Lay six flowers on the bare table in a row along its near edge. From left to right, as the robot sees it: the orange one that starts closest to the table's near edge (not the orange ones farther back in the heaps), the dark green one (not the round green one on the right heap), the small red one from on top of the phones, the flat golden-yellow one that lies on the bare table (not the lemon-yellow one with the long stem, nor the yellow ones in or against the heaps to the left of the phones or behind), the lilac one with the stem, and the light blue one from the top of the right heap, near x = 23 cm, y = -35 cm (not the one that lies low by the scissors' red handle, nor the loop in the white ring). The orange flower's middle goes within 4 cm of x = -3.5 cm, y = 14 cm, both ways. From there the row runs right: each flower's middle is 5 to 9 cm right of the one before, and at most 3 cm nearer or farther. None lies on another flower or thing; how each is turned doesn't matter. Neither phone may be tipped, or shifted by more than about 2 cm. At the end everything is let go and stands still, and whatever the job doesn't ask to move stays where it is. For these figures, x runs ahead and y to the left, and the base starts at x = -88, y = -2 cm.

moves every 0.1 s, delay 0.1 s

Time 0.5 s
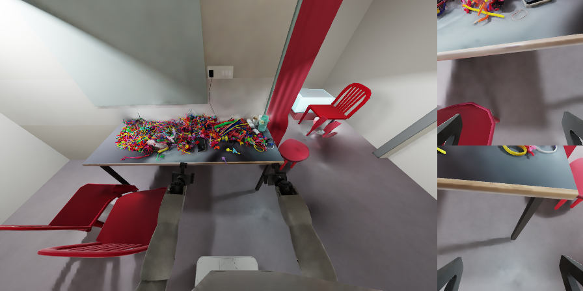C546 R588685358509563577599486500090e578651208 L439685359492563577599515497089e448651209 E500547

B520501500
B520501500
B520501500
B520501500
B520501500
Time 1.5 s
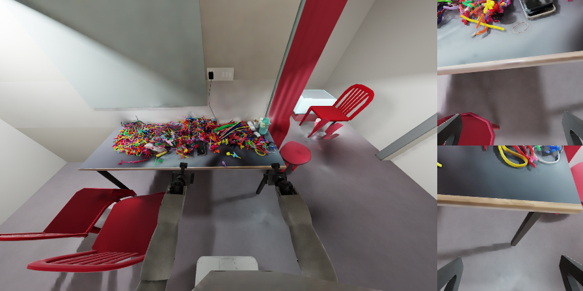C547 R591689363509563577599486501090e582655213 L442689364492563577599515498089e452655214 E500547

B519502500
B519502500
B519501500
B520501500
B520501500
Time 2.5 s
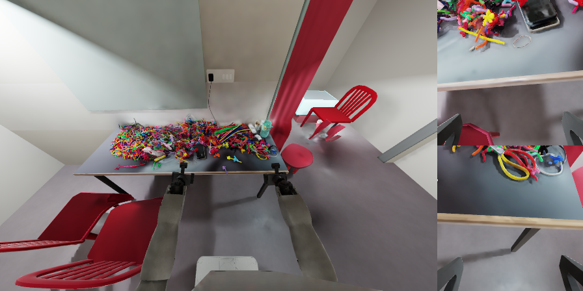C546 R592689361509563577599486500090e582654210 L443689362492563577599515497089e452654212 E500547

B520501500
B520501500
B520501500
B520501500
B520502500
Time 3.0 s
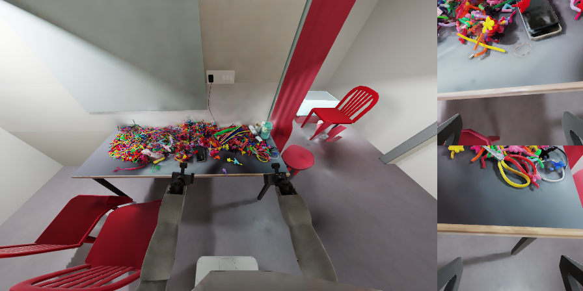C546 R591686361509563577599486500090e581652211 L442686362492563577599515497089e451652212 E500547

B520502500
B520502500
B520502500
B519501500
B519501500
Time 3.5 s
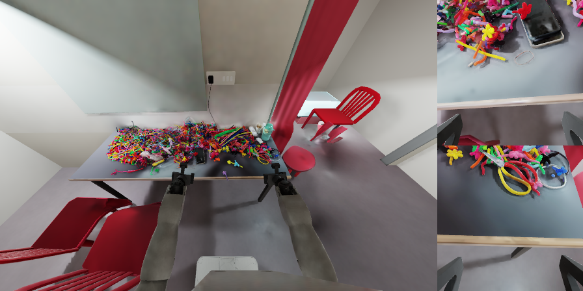C546 R591688359510563577599486499090e579653209 L442687362493563577599515496089e449653211 E500547

B519501500
B520501500
B520502500
B520502500
B520502500
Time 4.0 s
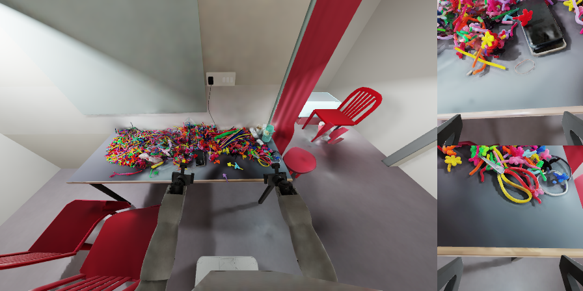C546 R589688364509563577599486500090e579653214 L440687366492563577599515497089e449653215 E500547

B520502500
B520501500
B520501500
B520501500
B520501500
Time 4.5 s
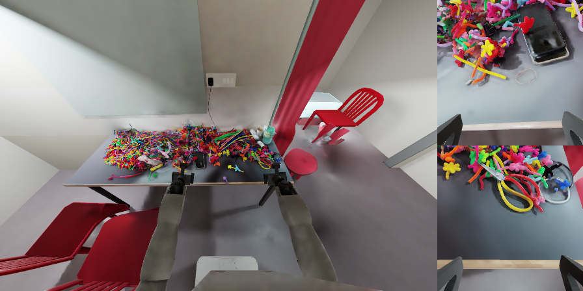C546 R589687362509563577599486500090e579652212 L440687363492563577599515498089e449652213 E500547

B520502500
B520502500
B520502500
B520502500
B520501500
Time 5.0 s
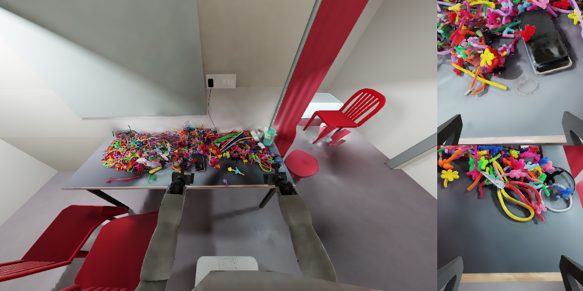C547 R589687360509563577599486500090e579653210 L440687361492563577599515498089e449653211 E500547

B520501500
B519501500
B519501500
B519502500
B520502500
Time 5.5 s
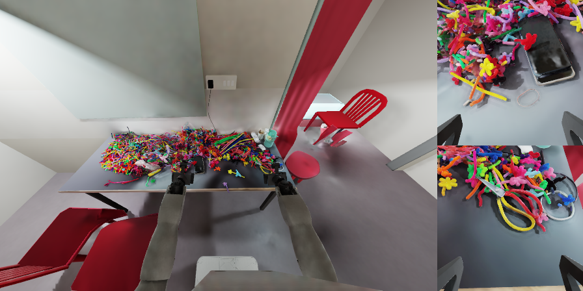C547 R588689359509563577599486501090e578655209 L439689360492563577599515498089e448655210 E500547

B520502500
B520502500
B520501500
B520501500
B520501500
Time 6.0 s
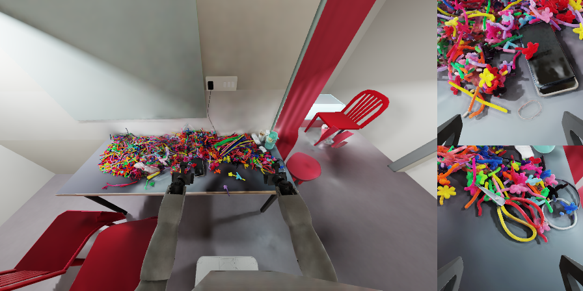C547 R591690361508563577599486501090e582656210 L442690361492563577599515498089e452656211 E500547

B520501500
B520502500
B520502500
B520502500
B520502500
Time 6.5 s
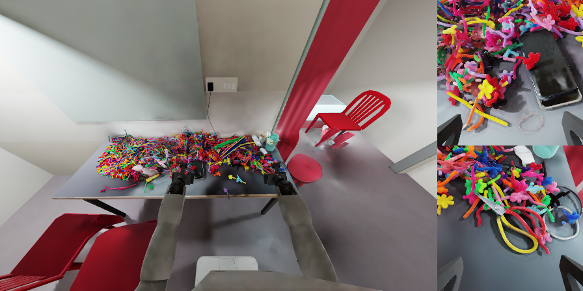C547 R590688359508563577599486501090e581654209 L441688360492563577599515498089e451654209 E500547

B520501500
B520501500
B520501500
B520501500
B520502500
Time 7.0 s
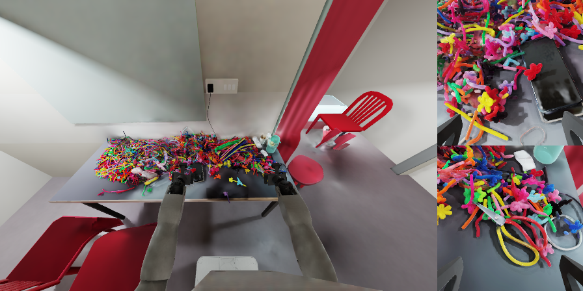C547 R593690358509563577599486500090e583656208 L444690359492563577599515498089e453656209 E500547

B520502500
B519502500
B519502500
B519501500
B520501500
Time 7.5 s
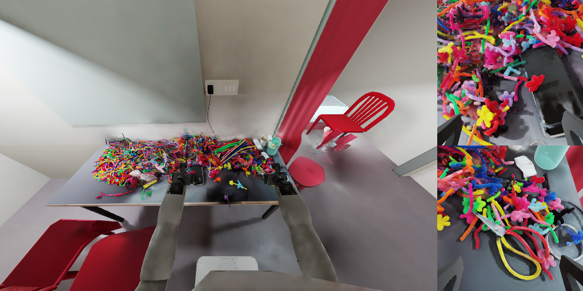C547 R587687360508563577599486501090e578652209 L438686359491563577599515498089e448652209 E500547

B520501500
B520501500
B520502500
B520502500
B520502500
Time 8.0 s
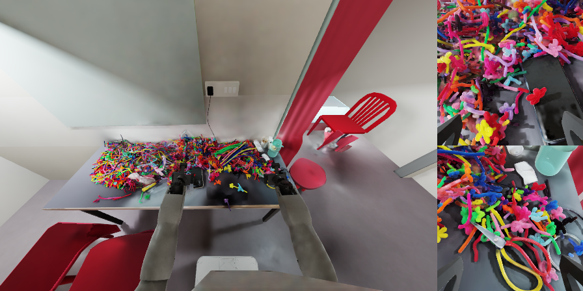C546 R589686362509563577599486500090e578652212 L440686364493563577599515497089e448652213 E500547

B520502500
B520501500
B520501500
B515501500
B510501500
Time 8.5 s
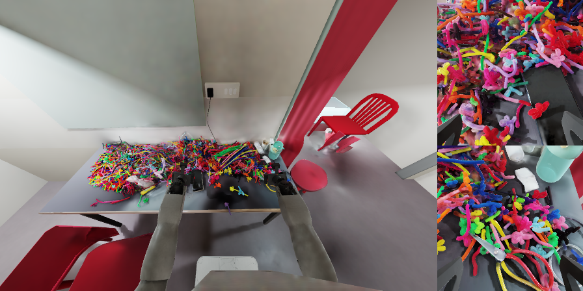C547 R590690359508563577599486501090e581655208 L441689359491563577599515498089e451655208 E500547

B505501500
hold
hold
hold
L506501497499506502460
L512502494498512504460
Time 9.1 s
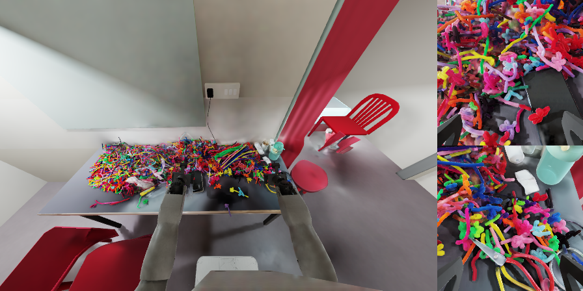C547 R590689360508563577599486501090e582654209 L442689359492563577599516497082e450654209 E500547

L518503490497520508464
L519505486496525510484
L522505484496528511500
L522504483496530513500e439481505
L524504483496531513500e440478512
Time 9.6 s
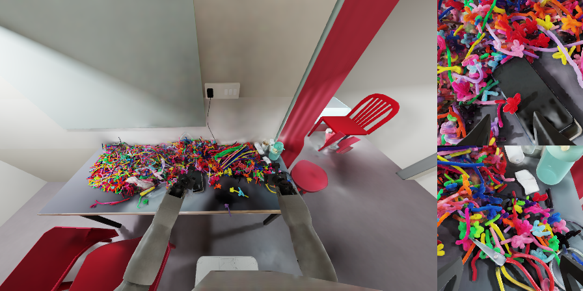C547 R590689360508563577599486501090e582654209 L454691354511568572589525462038e432650208 E500547

L525504483495532513500e443476518
L524501486496533513500e447474525
L523500487497533513500e454474530
L522500488497531513500
L520498491497528512500
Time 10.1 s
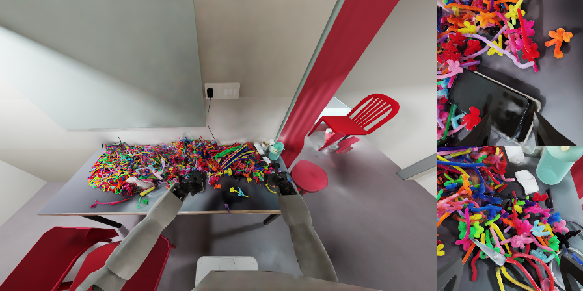C547 R590689360508563577599486501090e582654209 L469695344532578553550533420038e410640216 E500547

L520497493497527510500
L522499493497528510500
L522500492498528510500
L522500492498527510500
L522500492497527510500
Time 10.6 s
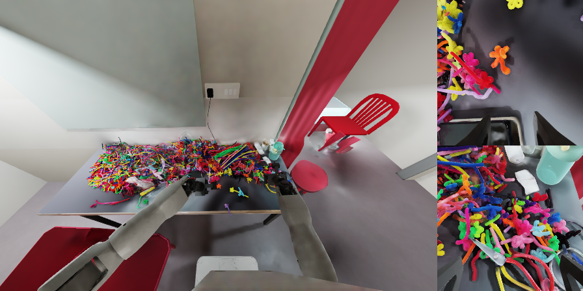C547 R591689360508563577599486501090e582654209 L484696336539587528498532405038e402633232 E500547

L525499492497528510500
L526499494497527510500
L529499493497527509500
L531500491497528509500
L530500491497528509500
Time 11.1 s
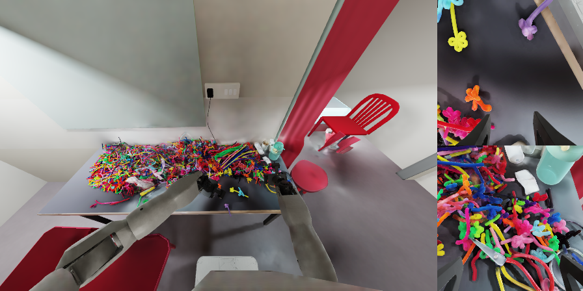C547 R591689360508563577599486501090e582654209 L495699329530595503447519417038e407630248 E500547

L530500491497528509500
L531501491497528509500
L527504493497524508500
L523506494497521506500
L515511496499512504500
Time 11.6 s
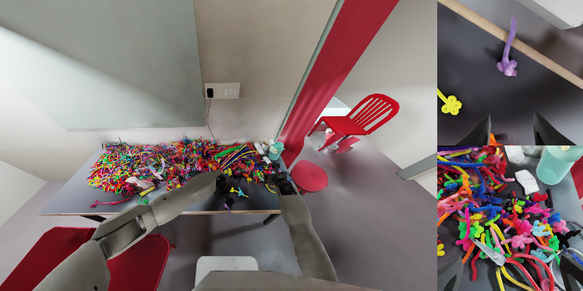C547 R591689360508563577599486501090e582654209 L508701322512598486413503450038e418630262 E500547

L510515497500504502500
L505514497
L502512496
L500507497
L502503498
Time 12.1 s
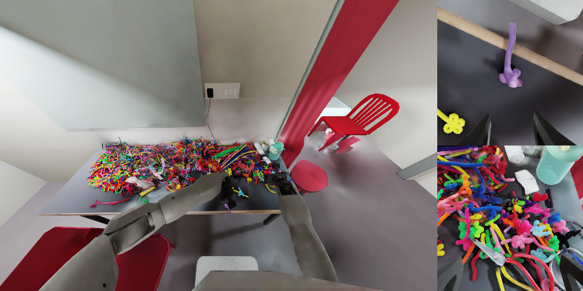C547 R591689360508563577599486501090e582654209 L511706322507599485410500456038e423631264 E500547

L502501499
L502501499
L502501499
L501501499
hold
hold
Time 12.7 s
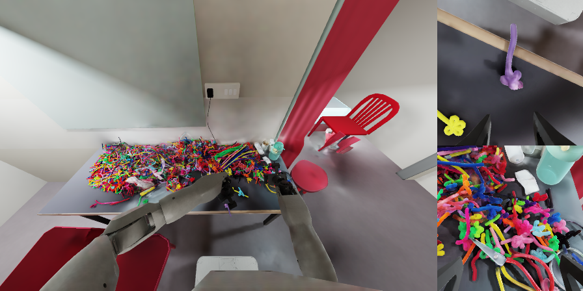C547 R591689360508563577599486501090e582654209 L511706322507599485410500456038e424631264 E500547

hold
L501510497
L502519494
L503531490
L504538489
L502532492
L502521495
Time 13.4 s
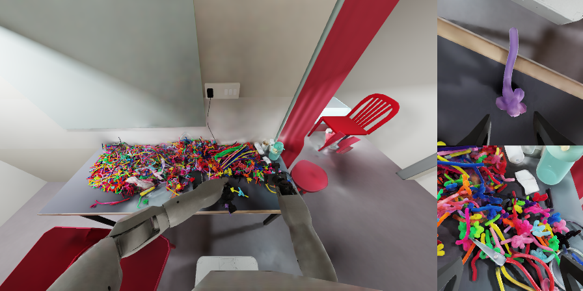C547 R591689360508563577599486501090e582654209 L512719319507599485410500456038e427634262 E500547

L501512499
L502507500
L502502501500500499495
L500501500500500500495
L499500501500499500492
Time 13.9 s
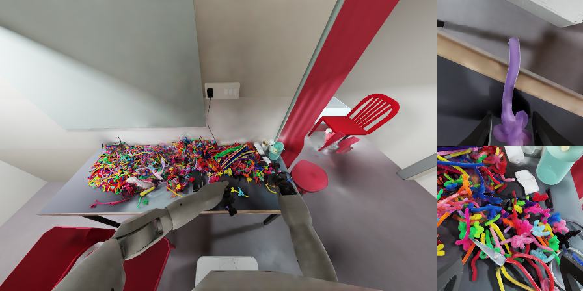C547 R591689360508563577599486501090e582654209 L513724318508598484410500457035e429636261 E500547

L499499501500499500492
L500499501500500500492
L499499502500500500492
L499499501500500500492
L499500501500500500492
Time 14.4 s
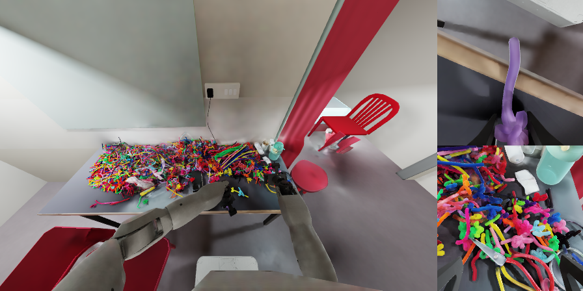C547 R591689360508563577599486501090e582654209 L513724318508598484410500457026e429636261 E500547

L500500501500500500506
hold
hold
L499494501
L499487502
L502476503
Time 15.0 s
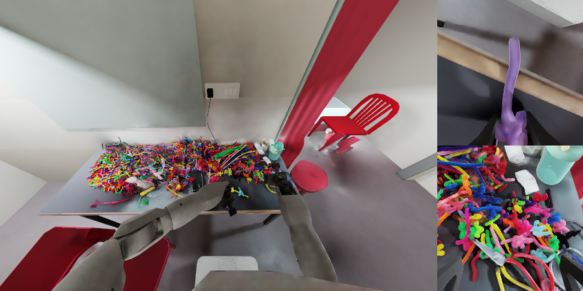C547 R591689360508563577599486501090e582654209 L513724317508598484410500457025e429636261 E500547

L505465507
L524468509
L542477507
L544486502
L538489500
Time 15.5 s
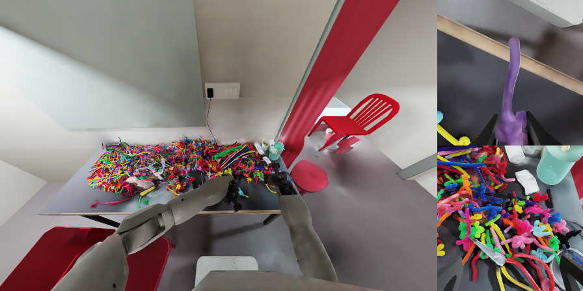C547 R590689360508563577599486501090e582654209 L522712320507599485410500456025e432634265 E500547

L517495499
L503500500
L497502500
L498501500
hold
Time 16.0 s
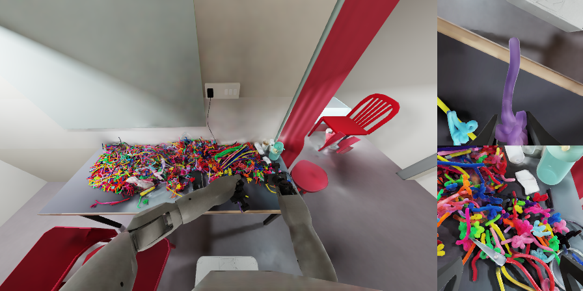C547 R590689360508563577599486501090e582654209 L529710319509598484410501457025e439635267 E500547

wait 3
L510501503
L520502506
L542501511
L559499515
L571499518
L573500519
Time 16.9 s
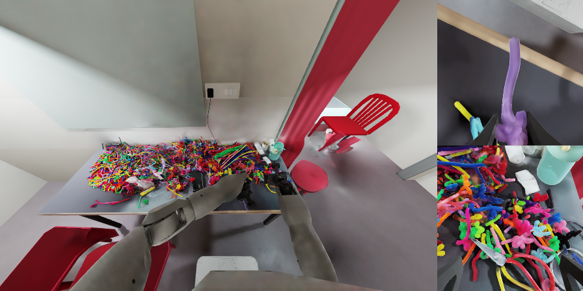C547 R590689360508563577599486501090e582654209 L542712324507598483410499456025e452635270 E500547

L558515516e565492511
L545528512e559492506
L527528505e541495501
L512521500
L504513499
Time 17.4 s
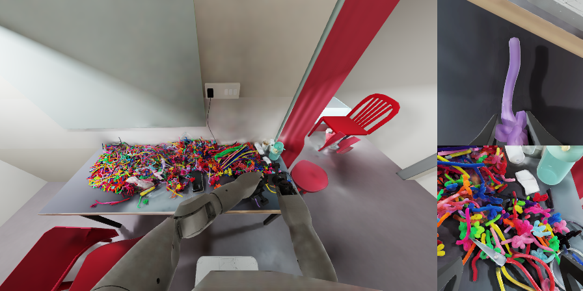C547 R591689360508563577599486501090e582654209 L561721330508598484410500456025e477632275 E500547

L501509500
L501505499500500499516
L503501498500501499516
L504500498500501499511
L503500499
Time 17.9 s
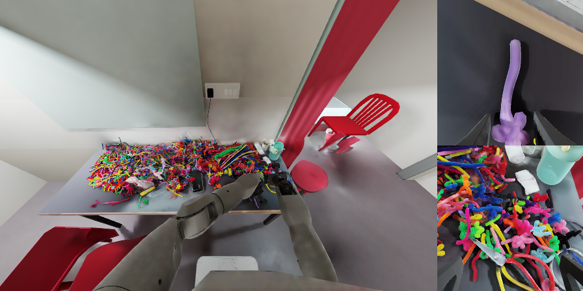C547 R590689360508563577599486501090e582654209 L560724331507598484410500456039e479632274 E500547

L503500499
L504500499
L503500499
L503500499
hold
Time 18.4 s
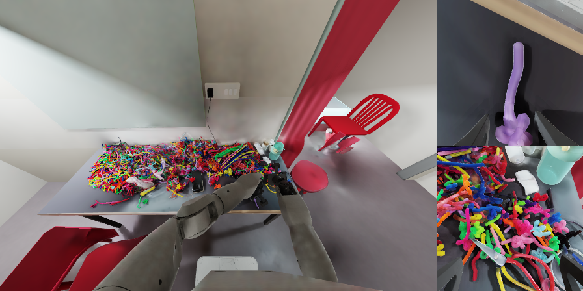C547 R590689360508563577599486501090e582654209 L561724331508598484410500456040e479632274 E500547

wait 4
L499493501
L498486502
L496471506500500500525
L491461509500499500525
L472463519500497500514
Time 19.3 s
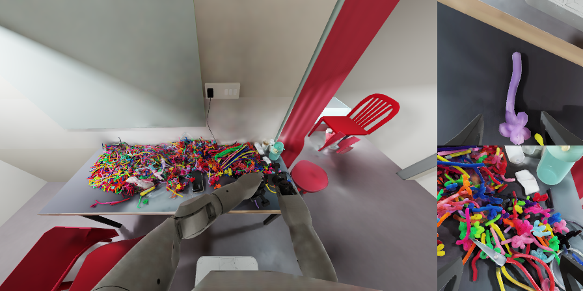C547 R590689360508563577599486501090e582654209 L562718329508598483409500458057e475632275 E500547

L454470528501496500500
L438484529501495501500
L430495527500495502500
L431498525500496502500
L434497524500496501500
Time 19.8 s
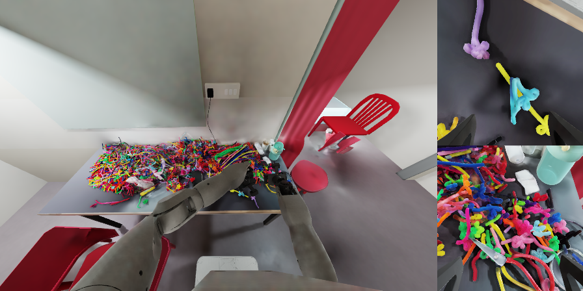C547 R590689360508563577599486501090e582654209 L541707340509598485411501454064e456630278 E500547

L436494524500496500500
L436494525500496500500
L435495524500496501500
L435494525500495501500
L445498522500496500500
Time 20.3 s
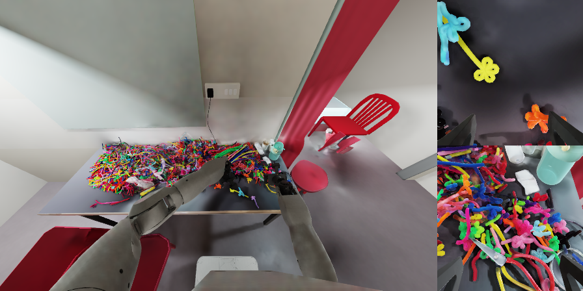C547 R590689360508563577599486501090e582654209 L511706349509598484414500450064e439627277 E500547

L453503519500496500500
L472510510
L488512504
L497510501
L501507500
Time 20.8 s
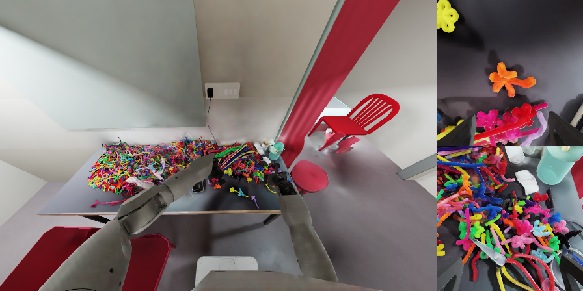C547 R591689360508563577599486501090e582654209 L495709355509598485416500446064e432625277 E500547

L502503500
L502501500
hold
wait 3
L500509497
L500519493
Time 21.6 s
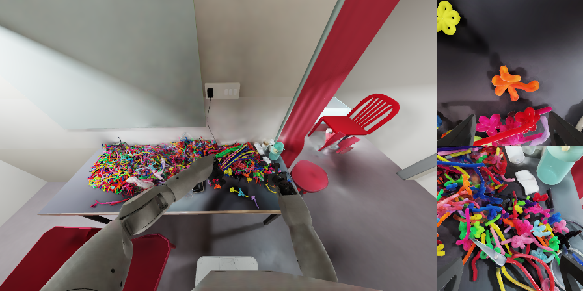C547 R591689360508563577599486501090e582654209 L496710355510598486416501446064e433626277 E500547

L502527491
L504530490
L505522494
L504515497
L502509499
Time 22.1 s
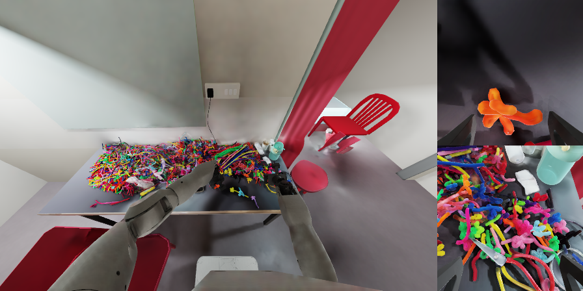C547 R590689360508563577599486501090e582654209 L497722352510598485416500446064e437628275 E500547

L501507499
L502504500
L502503500
L502501500501500500495
L501500501501500500495
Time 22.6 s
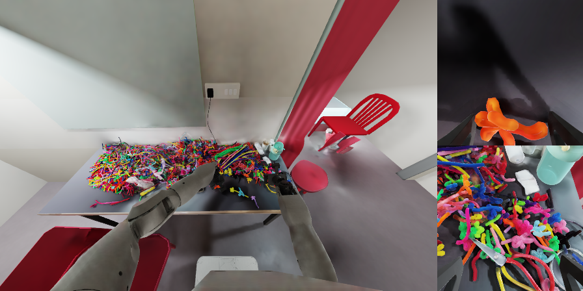C547 R590689360508563577599486501090e582654209 L497725351510598485416500446064e438629275 E500547

L500499501500500500492
L500500501500500500492
L500499501500500500492
L501499501500500500492
L501500500500500500495
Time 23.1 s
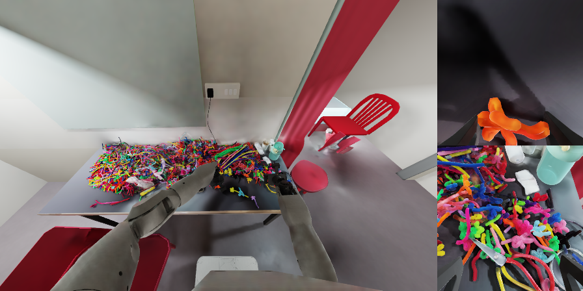C547 R590689360508563577599486501090e582654209 L497725352510598485416500446056e438629275 E500547

L501500500500500500495
L501494501500500500506
L500488502
L496477503
L494469504
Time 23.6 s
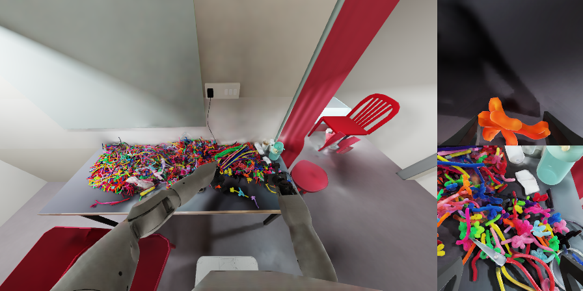C547 R590689360508563577599486501090e582654209 L498723351510598485415500447055e437629275 E500547

L489465493
L488463481
L489475477
L489489477
L490498487
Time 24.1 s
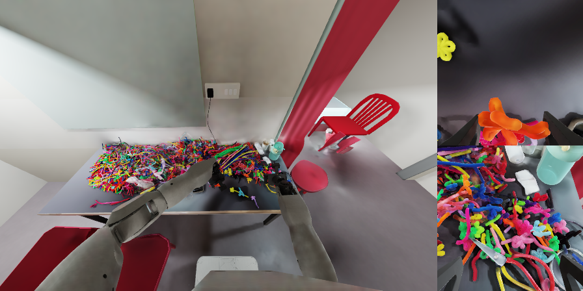C547 R591689360508563577599486501090e582654209 L497707345510599486415501447055e425627271 E500547

L495500495
L497499501
L498498502
L498498502
L498498502
L498498502
L499499502
L499499502
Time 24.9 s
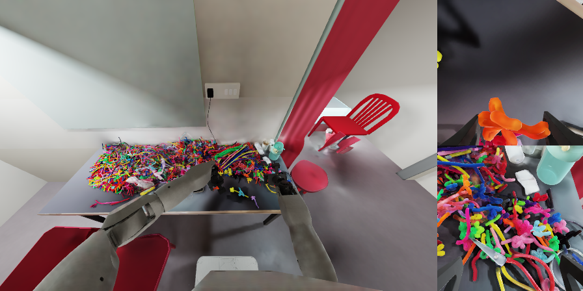C547 R591689360508563577599486501090e582654209 L495708342510598485415500447055e422627269 E500547

hold
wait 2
L497502489500495500500
L495505478500490500500
L488511458500483500500
L484519443498478500500
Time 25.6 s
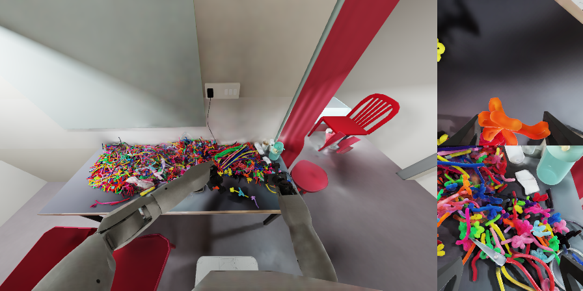C547 R591689360508563577599486501090e582654209 L494706339511599488422501437055e420628266 E500547

L487518454498486500500
L491527467498492500500
L495532479500491500500
L497530487501494500500
L498528490
